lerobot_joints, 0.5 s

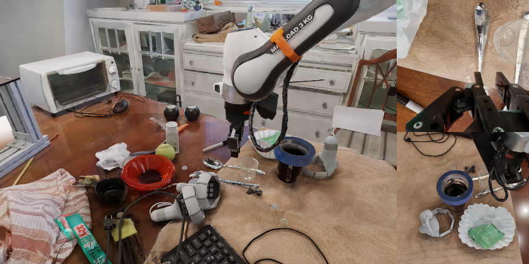R joints -4 32 -3 -106 2 137 -22, 634 -73 75, -2 0 -100, -23 97 1, 24. Camera 385 523 511, 47 -73 -50, -85 -53 -1
{"j1.pos": -3.6, "j2.pos": 31.5, "j3.pos": -3.5, "j4.pos": -106.3, "j5.pos": 1.8, "j6.pos": 137.0, "j7.pos": -21.6, "grip.pos": 27}

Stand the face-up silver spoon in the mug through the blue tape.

{"j1.pos": -4.0, "j2.pos": 36.2, "j3.pos": -3.1, "j4.pos": -105.8, "j5.pos": 2.0, "j6.pos": 142.2, "j7.pos": -21.9, "grip.pos": 27}
